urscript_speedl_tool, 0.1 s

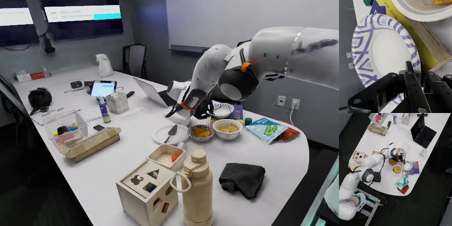R 213 530 1040, 70 67 27, -62 74 -24, 13. Camera 592, -4 43 90, 100 9 0

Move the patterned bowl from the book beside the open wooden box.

speedl(in_tool([-0.004, -0.002, 0.000, 0.00, 0.00, 0.00]), a=5)
rq_move(218)
